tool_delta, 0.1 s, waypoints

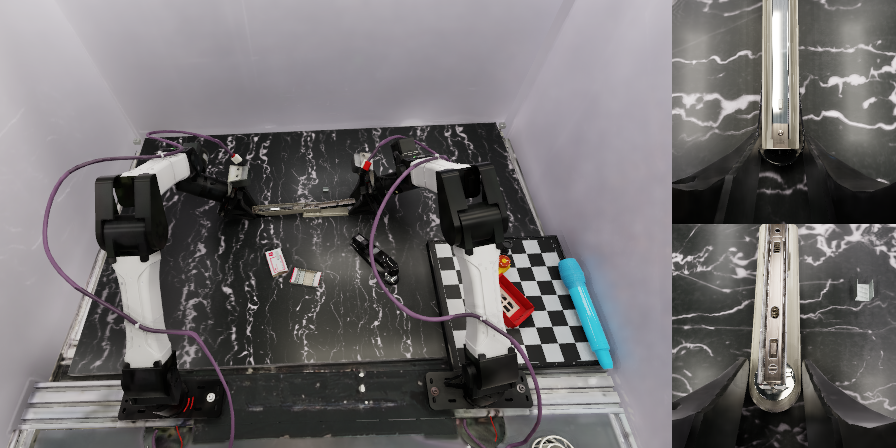R 22 813 590, -92 38 -4, -4 2 100, 36. L -236 812 579, 84 53 2, 4 -2 -100, 30. Camera 835, -2 84 55, 100 2 0

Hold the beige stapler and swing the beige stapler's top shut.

R498499500500500500464 L535500482501501500495
